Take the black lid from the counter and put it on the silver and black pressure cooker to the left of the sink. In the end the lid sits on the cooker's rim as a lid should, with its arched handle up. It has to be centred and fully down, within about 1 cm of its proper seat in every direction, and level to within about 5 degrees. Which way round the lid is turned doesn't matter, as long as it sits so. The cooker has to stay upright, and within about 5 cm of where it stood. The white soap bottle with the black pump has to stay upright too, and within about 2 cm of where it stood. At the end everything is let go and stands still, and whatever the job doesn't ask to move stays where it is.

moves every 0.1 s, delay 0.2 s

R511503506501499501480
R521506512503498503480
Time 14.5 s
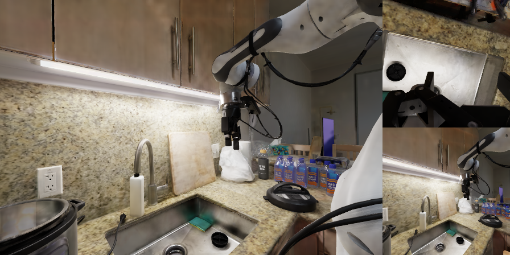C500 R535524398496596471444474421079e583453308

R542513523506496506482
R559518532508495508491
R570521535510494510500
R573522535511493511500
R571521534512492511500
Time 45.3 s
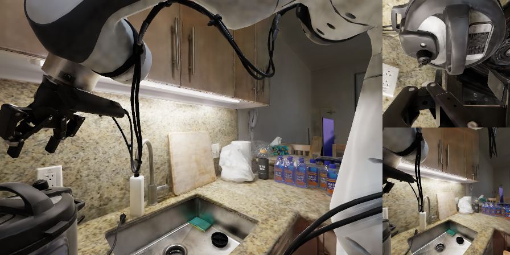C500 R409515337448585509480498402059e559453304

hold
hold
R498500499
R498500500
R498500501
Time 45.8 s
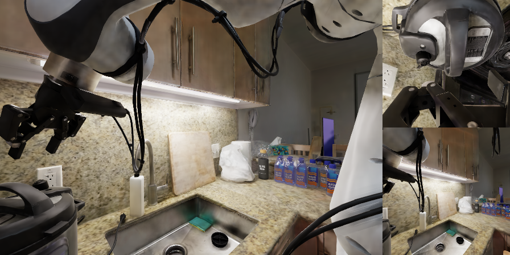C500 R411515336448585509483500402059e560453303

R498500502
R498500502
R498500502
R498500501
R498500501
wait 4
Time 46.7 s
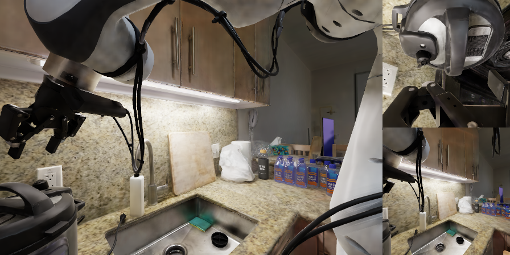C500 R410515336448585510482500402059e560453303

hold
hold
hold
hold
hold
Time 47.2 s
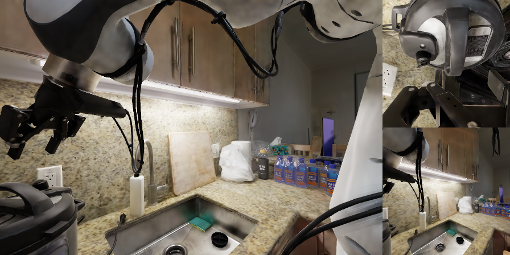C500 R410515336448585509483500402059e559453303

hold
hold
hold
hold
hold
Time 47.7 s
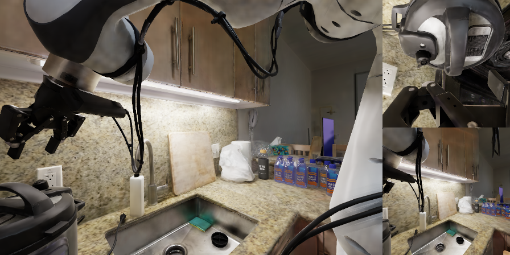C500 R410515336448585509483500402059e559453303

done
